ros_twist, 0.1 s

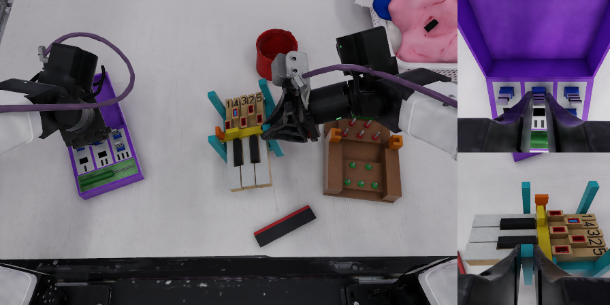R 282 -69 140, -1 91 -42, 100 -1 -5, 12. L 312 262 54, 41 17 -90, 37 -93 -1, 13. Camera -3 6 699, 40 -1 -92, -1 -100 1

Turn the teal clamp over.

right_twist: {linear: {x: -0.023, y: 0.045, z: 0.039}, angular: {x: -0.96, y: 0.06, z: -0.12}}
right_gripper: {position: 0.000}
left_twist: {linear: {x: 0.000, y: 0.000, z: 0.000}, angular: {x: 0.00, y: 0.00, z: 0.00}}
left_gripper: {position: 0.000}
